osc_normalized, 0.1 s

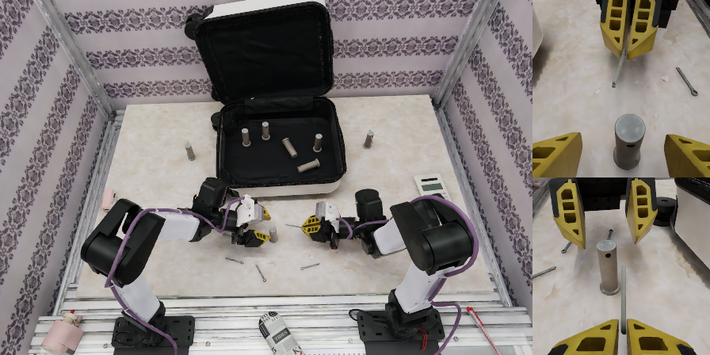R 243 -91 61, 16 94 -29, 98 -17 0, 3. L 245 16 66, -2 -90 -44, -100 2 1, 51. Camera -174 -15 977, 54 3 -84, -2 -100 -4

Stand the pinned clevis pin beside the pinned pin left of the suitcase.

[0.002, 0.007, -0.001, 0.004, -0.001, 0.004, 1.00, -0.001, -0.012, -0.014, 0.000, 0.000, 0.000, -0.10]
